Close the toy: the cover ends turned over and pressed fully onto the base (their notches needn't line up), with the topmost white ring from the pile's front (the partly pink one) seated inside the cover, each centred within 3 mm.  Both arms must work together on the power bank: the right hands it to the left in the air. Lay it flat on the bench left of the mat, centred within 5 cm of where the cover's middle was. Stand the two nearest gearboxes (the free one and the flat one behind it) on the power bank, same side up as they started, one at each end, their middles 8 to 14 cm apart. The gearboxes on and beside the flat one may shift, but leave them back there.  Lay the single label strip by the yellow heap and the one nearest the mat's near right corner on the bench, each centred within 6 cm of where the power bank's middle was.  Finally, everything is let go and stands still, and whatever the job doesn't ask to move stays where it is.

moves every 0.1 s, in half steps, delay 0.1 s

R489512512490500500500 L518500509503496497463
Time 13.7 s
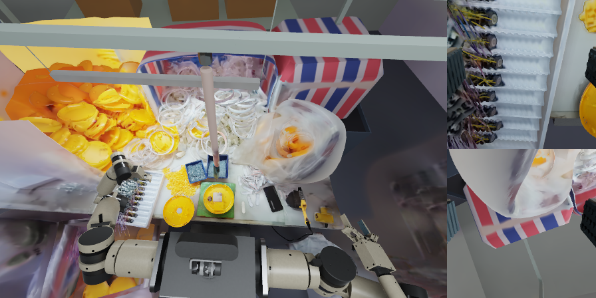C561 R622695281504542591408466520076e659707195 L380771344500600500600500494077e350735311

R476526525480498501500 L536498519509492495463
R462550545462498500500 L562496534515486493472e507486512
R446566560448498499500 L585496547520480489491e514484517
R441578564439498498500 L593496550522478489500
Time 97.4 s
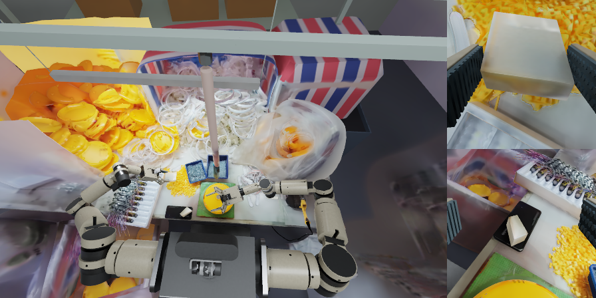C561 R476755307410538480468472590074e611710311 L412784354553583514528498404056e326729296

L512508417503544482490
L508516408502540477490
L504520401500536472490
L496528397497528468490
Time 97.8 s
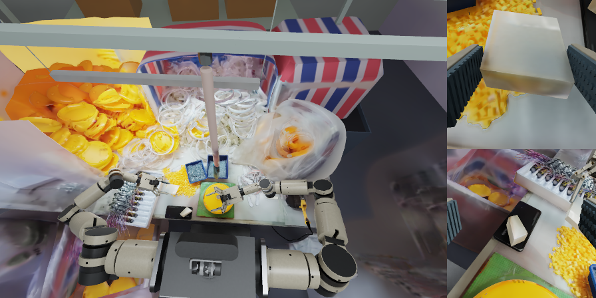C561 R476755307410538480468472590074e611710311 L415786334569573495494499400055e321730288

L492534398495520465490
L489534411493516469490
L491530422494512471490
L495522447496506480490
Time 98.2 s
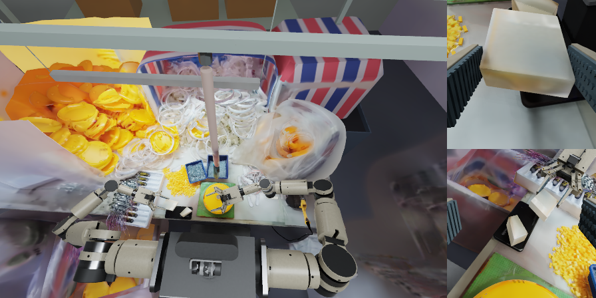C561 R476755307410538480468472590074e611710311 L414792313583552481477500403056e317735275

L495516468497504490490e500508484
L497508484e499500498
L499502498
hold
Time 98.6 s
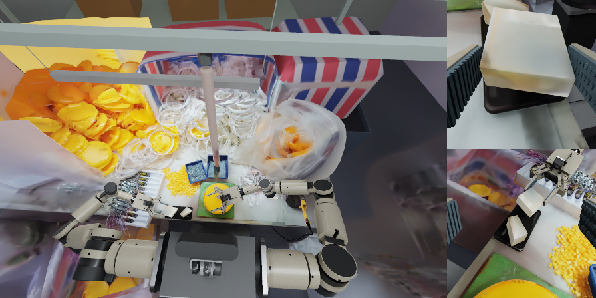C561 R476755307410538480468472590074e611710311 L413794306586545477474500403056e317738271

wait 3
L501516502
L503528503503500500490
L503524503
L501520502
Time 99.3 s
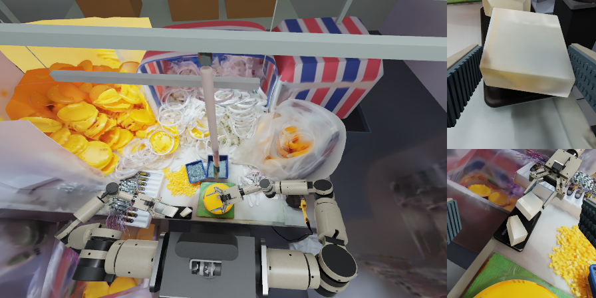C561 R476755307410538480468472590074e611710311 L413798307586546478474501403056e318740271

L501516502
L503512500
L502506499
hold
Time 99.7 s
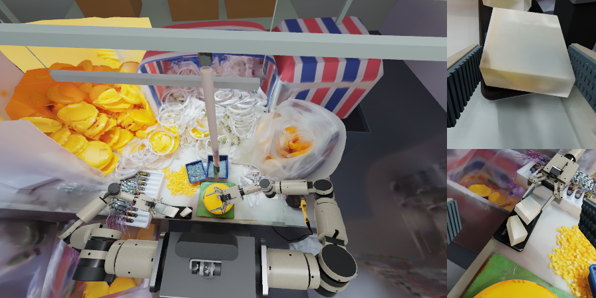C561 R476755307410538480468472590074e611710311 L413801307586546478474502403056e320742271

hold
hold
L498500501500500500518
L498500501500500500518
L500500500500500500514
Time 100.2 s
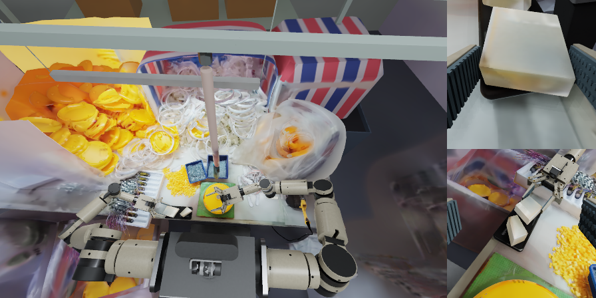C561 R476755307410538480468472590074e611710311 L413801307586546478474501403064e320742271

hold
hold
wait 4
L490484503
L479468507
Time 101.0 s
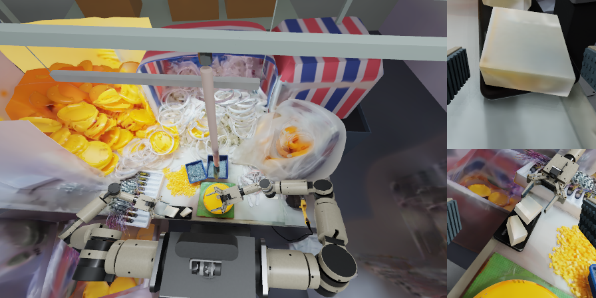C561 R476755307410538480468472590074e611710311 L413800307586546478474501403073e319741271

L475448510
L473432514500498503500
L491450543503494516482
L510474569506488529482
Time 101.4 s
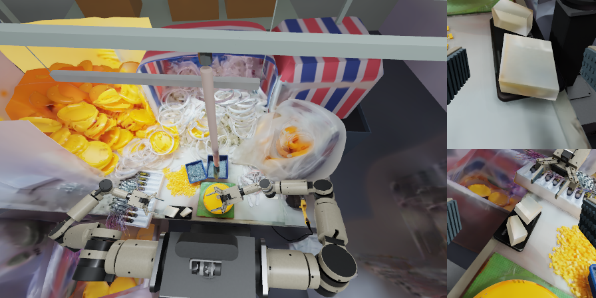C561 R476755307410538480468472590074e611710311 L408789311585548479476501403070e316733273

L522478593505482537487
L529482611506480545500
L522482619502472547500
L511482620498464548500
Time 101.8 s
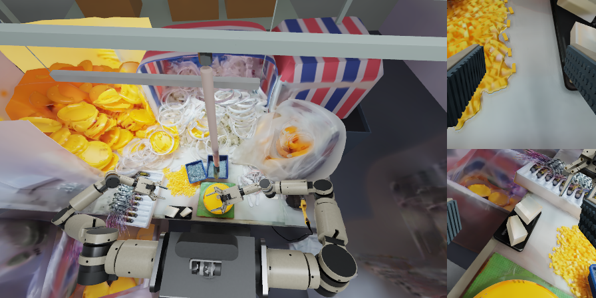C561 R476755307410538480468472590074e611710311 L412786332567573492492497400055e320726288

L496488615495456548500
L486492610491448546500
L481496606490448544500
L483498605490448544500
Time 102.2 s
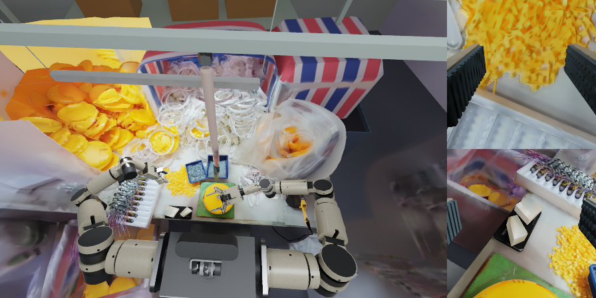C561 R476755307410538480468472590074e611710311 L409785357534594506531495405055e337722309

L520500590491460533500e641500571
L552500582493472524500e656504558
L571504555496486511500
L579502536
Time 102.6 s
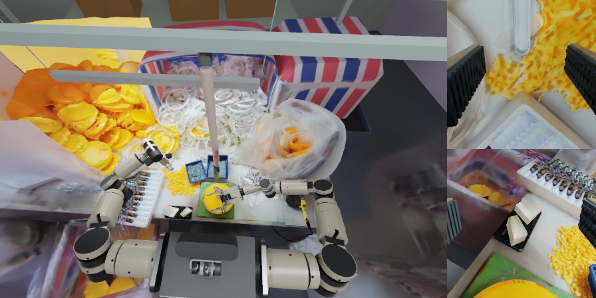C561 R476755307410538480468472590074e611710311 L414786376510599506556499417055e365720323

L553502524
L533500512e551510502
L515500506e532516497
L507502499
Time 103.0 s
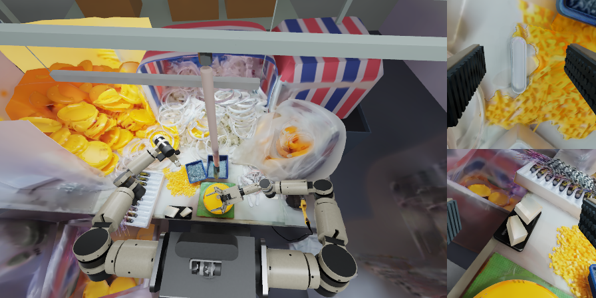C561 R476755307410538480468472590074e611710311 L423786381509599506557500418055e379718326

hold
hold
L494522502497500505474
L488542505493500511474
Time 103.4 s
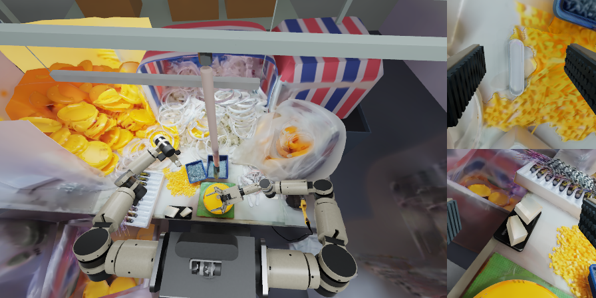C561 R476755307410538480468472590074e611710311 L423788381508600505557500418051e381719326

L490552503492500512483
L491560505493500511500
L496552501497500505500
L500542497
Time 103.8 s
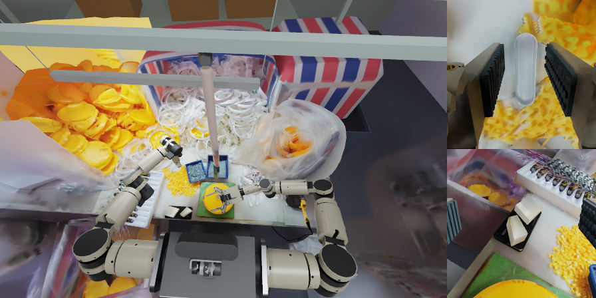C561 R476755307410538480468472590074e611710311 L421799383500600501557500418029e391717326

L499530498
L500520500
L500510500e512508495
Le507508496
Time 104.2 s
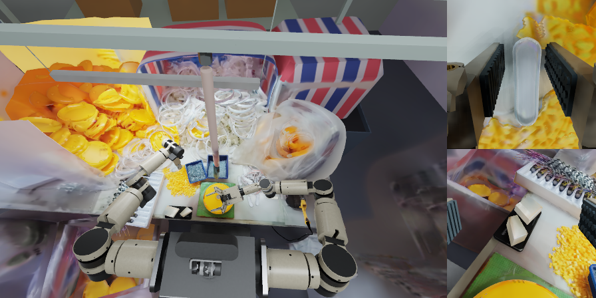C561 R476755307410538480468472590074e611710311 L421805383500600500557500418029e393719325

L503502497499500498484
L502500499500500500484
L499498498500500500488
L499498498500500500495
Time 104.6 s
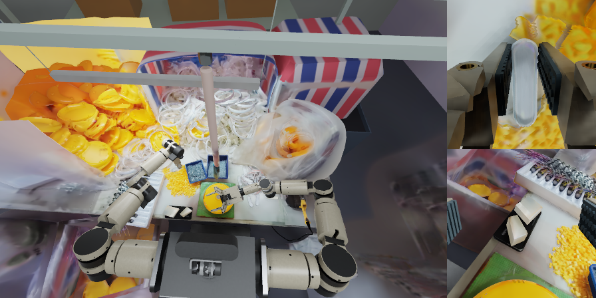C561 R476755307410538480468472590074e611710311 L421805382500600500557500418018e394720325

L500500500500500500495
L500500500500500500495
L500500500500500500505
hold
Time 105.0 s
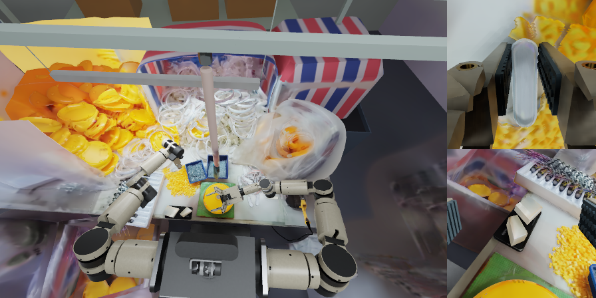C561 R476755307410538480468472590074e611710311 L421805382500600500557500418018e393720325

hold
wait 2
R501510507495510491465 L500480497
R501520514490522485465 L501460494
R502534524485540476473 L503440485500492500500
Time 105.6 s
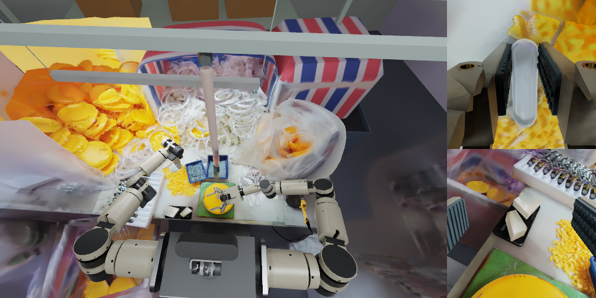C561 R476756308410542485473476593058e609707312 L421802382500600500557500418018e392720325

R501548533481554467491 L507424476500482500500
R503550529478554464500 L518442462500456500500
R501550530478556464500 L529462447500434500500
R502544527483550467500 L535474442500430500500
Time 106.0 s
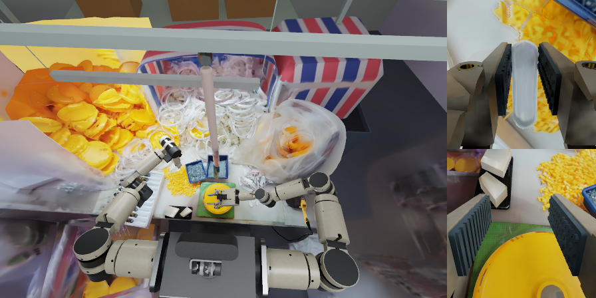C561 R477767316423563512510494599040e598691312 L424788374500600500577500436018e387722325

R502538522484542471500 L539480440500428500500
R500526516489528480500 L542486437500428500500e532550479
R498514510495518488500 L543490436502428499500e541552474
R498506504498510494500 L549496434500428497500
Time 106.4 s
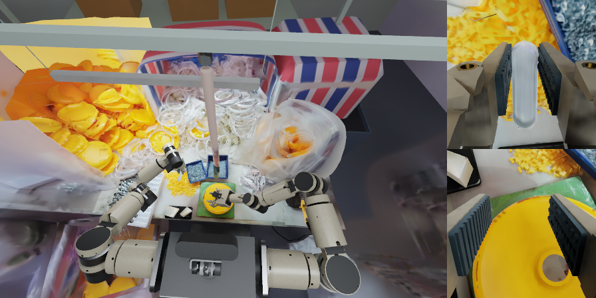C561 R478774320442578524538500592040e578676308 L432784361499600500599501488018e392731321

L552500434499426498500
L555502432500426500500
L558502432501428502500
L559502433501428502500e547518475
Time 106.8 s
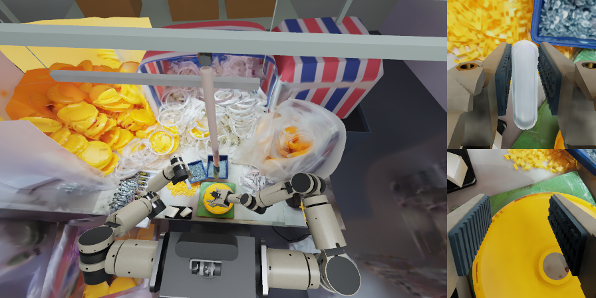C561 R477775321444579525540500591040e575674307 L443783346499600500589501546018e404741314

L562502431504428502500e543510477
L551502442504438505500
L549502449501446502500
L535502464501462502500
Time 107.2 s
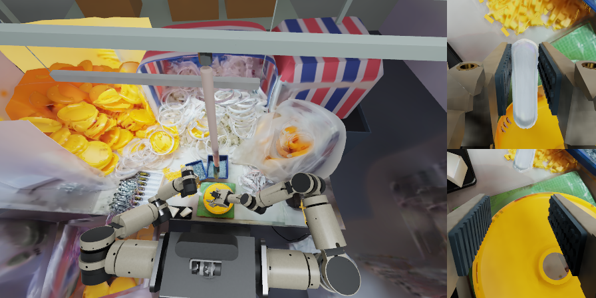C561 R477775321444579525540500591040e575674307 L455784333496600502554500584018e414744308

L522500474501478502500e505492503
L511500488500490500500e490490513
hold
hold
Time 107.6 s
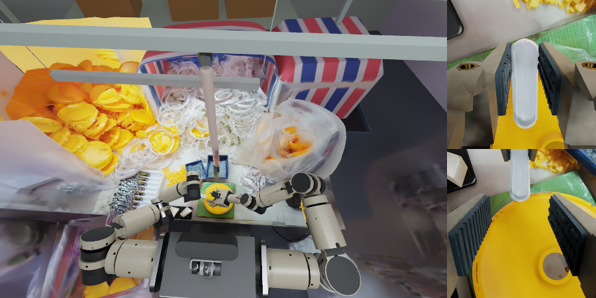C561 R477775321444579525540500591040e574674307 L460784328495600502540500592018e418743306

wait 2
R491512505500500500492
R481524508500500500492
R475534508500498500494
R474538509
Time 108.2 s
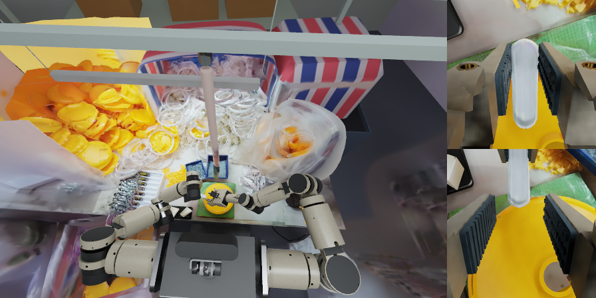C561 R475778322444579525540500592033e572677307 L460784328495600502540500592018e418743306

R478530508
R484522506
R491512502
hold
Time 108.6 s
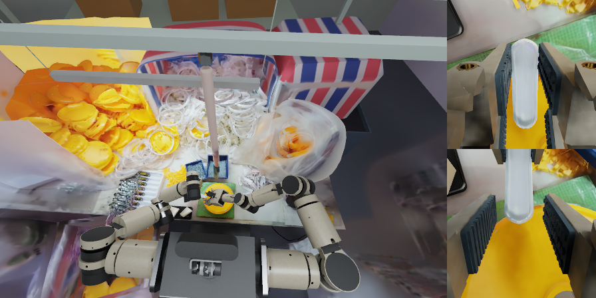C561 R470784324444579525540500592033e568683307 L460784328495600502540500592018e418743306

R500500500500500500480
R500500500500500500480
R500500500500500500487
R500500500500500500495
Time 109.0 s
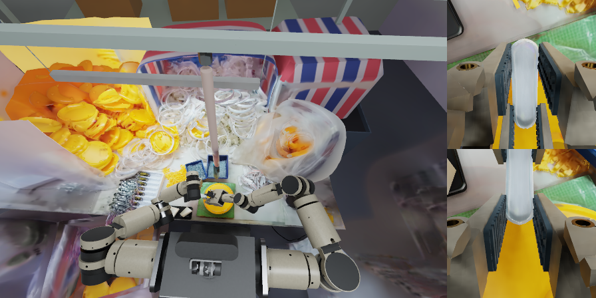C561 R470784324444579525540500592018e568683307 L460784328495600502540500591018e418743306

R500500500500500500495
R500500500500500500495
R500500500500500500505
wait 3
L500500500500500500517
L500500500500500500517
L500500500500500500513
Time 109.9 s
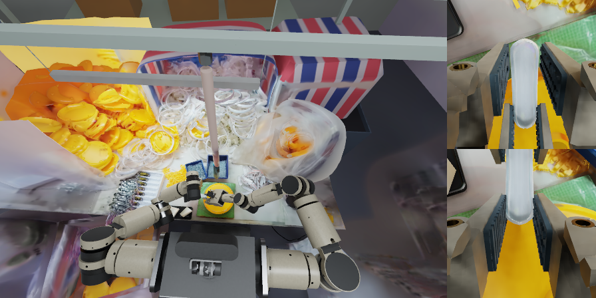C561 R470784324444579525540500592018e568683307 L460784328495600502540500591027e418743306

hold
hold
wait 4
L500484500
L502468499
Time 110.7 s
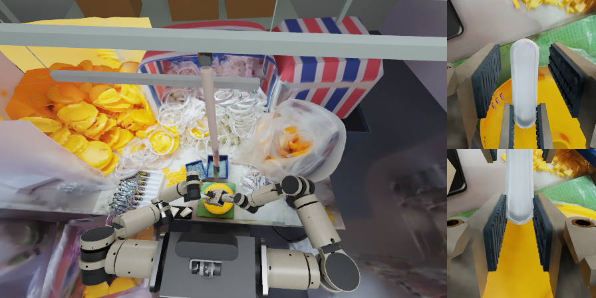C561 R470784324444579525540500592018e568683308 L459783328495600502540500591034e418743306

R516494492 L494454505
R534488485 L483446511e482458535
R568486483497498497500 L458464527e450468546
R596488481496496493500 L432482546
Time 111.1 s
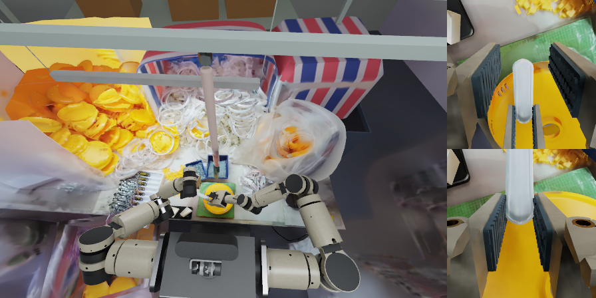C561 R476783321444579524539500592018e573681308 L456774330496600501540501591034e416737311

R612494488497492490500 L435490541
R620498492497490487500 L441492535
R621500493497490487500 L461494525e442478530
R621500493495490488500 L474496516e446474529
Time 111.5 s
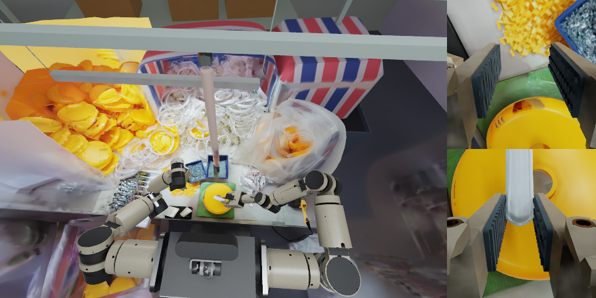C561 R501782318449584518533500595018e590672307 L444772338496600501540501591034e406735316

R620504495497490490500 L483498511
R621506496498490488500 L497500503
R622508498498490488500e566466467
R621510499498488491500 Le484488508
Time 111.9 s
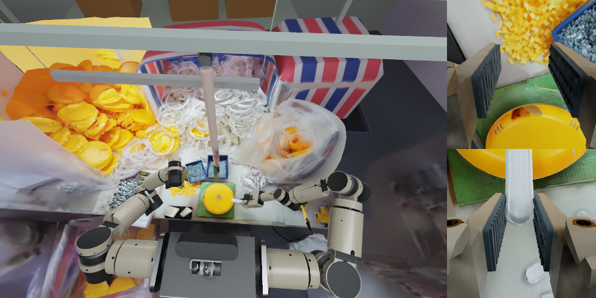C561 R527783316456589511524500597018e606664302 L441771340495600502540500592034e400732319

R619516503499490493500 Le482486510
R622518506499490493500
R619520506498490494500
R617522507501488494500
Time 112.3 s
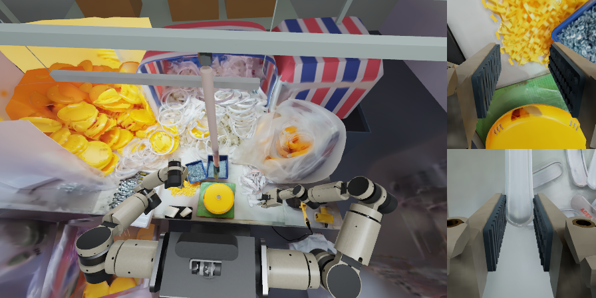C561 R554787316460591506515500599018e620662295 L441771340495600502540500592034e398731320

R606524506501490494500e567518474
R590526506499492496500e558524479
R562532503
R537538501
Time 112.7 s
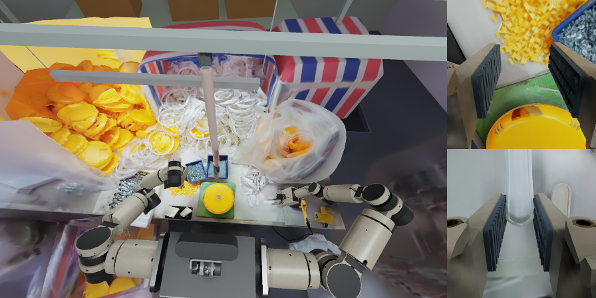C561 R575792317463593502507500600018e632665291 L441771340495600502540500591034e398730321

R522540498
R516542497 Le491492505
R512536498 Le491492505
R509528498
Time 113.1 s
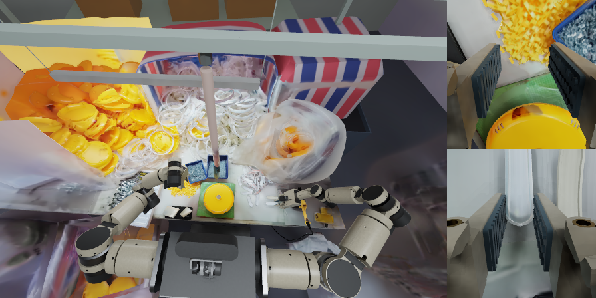C561 R580801317463593502507500600018e637673291 L441771340495600502540500591034e397730321

R504514499
hold
hold
hold
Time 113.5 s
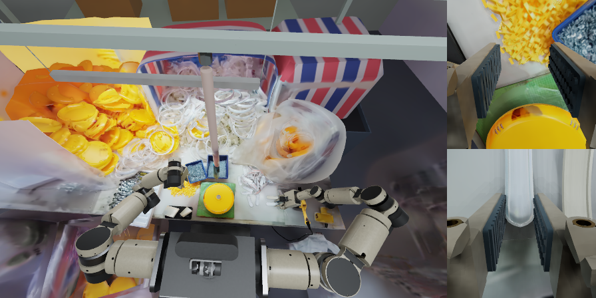C561 R581804316463593502507500600018e638675292 L441771340495600502540500591034e397730321

hold
hold
R500500500500498500514
R500500500500498500510
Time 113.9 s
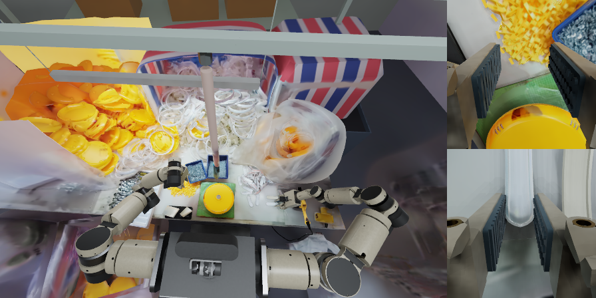C561 R581804317463593502507500600019e638675292 L441771340495600502540500591034e397729321

R500500500500500500507
hold
hold
hold
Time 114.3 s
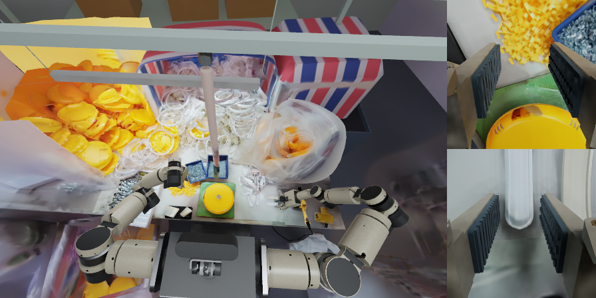C561 R581804317463593502506500600028e638674292 L441771340495600502540500591034e397729321

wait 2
R500480500
R500460500
R493430511500500497540
R487404519501500494540
R483410524502500493530
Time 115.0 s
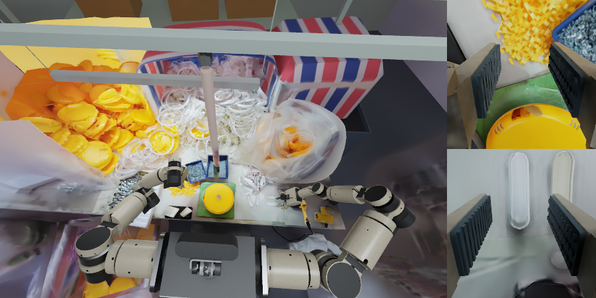C561 R579792317464593501507501600048e634665289 L441771340495600502540500591034e397729321

R483424524502500493512
R488448517
R492468512
R497484505
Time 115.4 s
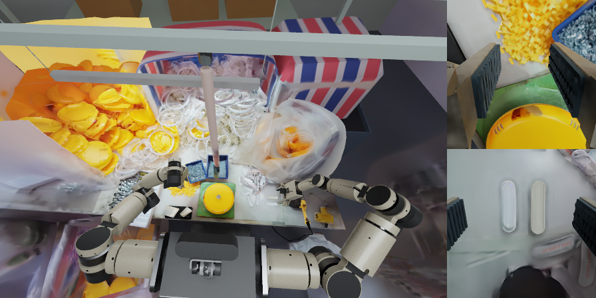C561 R576778321467594502507500600069e626653285 L441771340495600502540500591034e397729321

R500496503
hold
hold
hold
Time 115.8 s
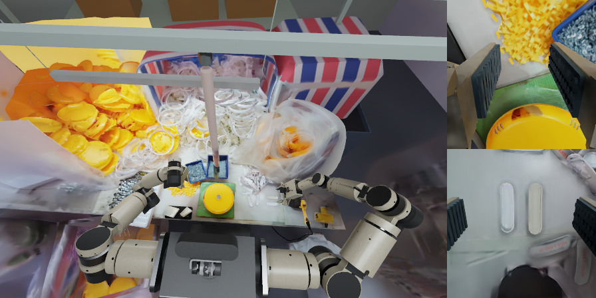C561 R576776322467594502507500600069e625652285 L441771340495600502540500591034e397729321

hold
hold
hold
hold
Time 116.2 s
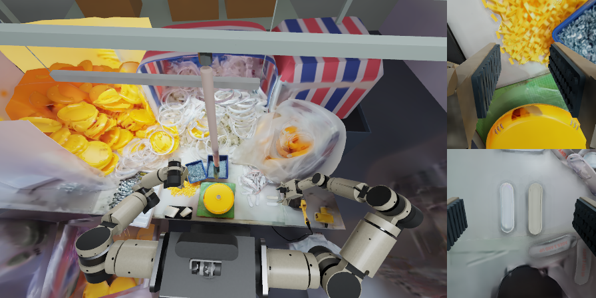C561 R576776322467594502507500600069e625652285 L441771340495600502540500591034e397729321

hold
hold
hold
hold
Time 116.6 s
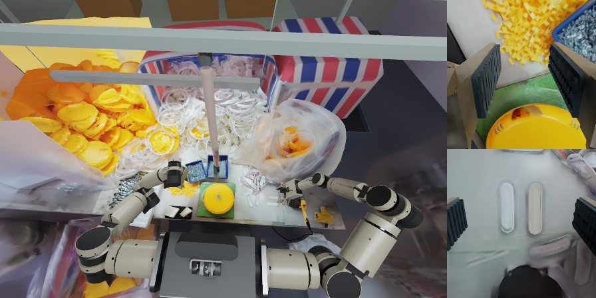C561 R576776322467594502507500600069e625652285 L441771340495600502540500591034e397729321

hold
hold
hold
hold
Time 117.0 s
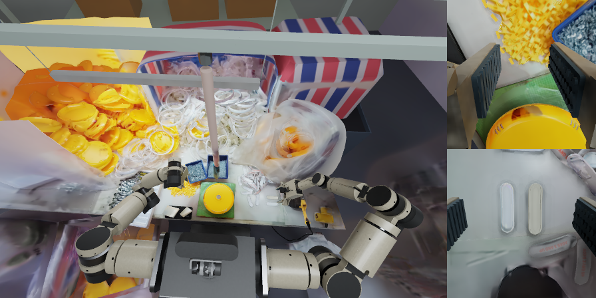C561 R576776322467594502507500600069e625652285 L441771340495600502540500591034e397729321

done
